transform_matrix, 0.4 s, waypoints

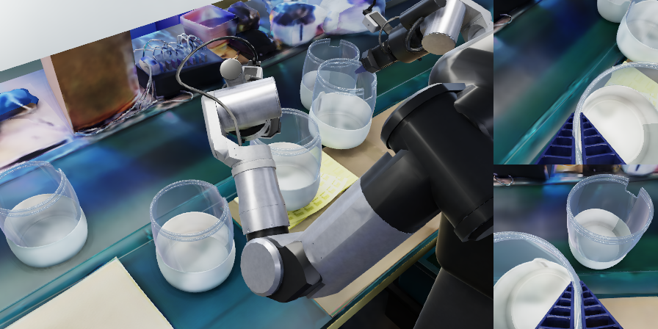R 493 -266 196, 74 1 -68, 1 -100 0, 8. L 465 108 197, 50 -53 -68, -72 -69 0, 8. Camera -168 632 835, 58 -46 -67, -62 -78 0
right matrix: 0.677 0.007 0.736 0.493 0.002 -1.000 0.008 -0.266 0.736 -0.004 -0.677 0.196; gripper: 0.008
left matrix: 0.473 -0.723 0.504 0.465 -0.492 -0.691 -0.530 0.108 0.731 0.003 -0.682 0.197; gripper: 0.008

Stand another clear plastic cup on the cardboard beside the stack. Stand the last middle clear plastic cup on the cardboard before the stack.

right matrix: 0.680 0.001 0.733 0.425 0.001 -1.000 0.000 -0.325 0.733 0.000 -0.680 0.194; gripper: 0.000
left matrix: 0.306 -0.894 0.327 0.364 -0.607 -0.447 -0.657 0.061 0.734 0.002 -0.680 0.196; gripper: 0.000
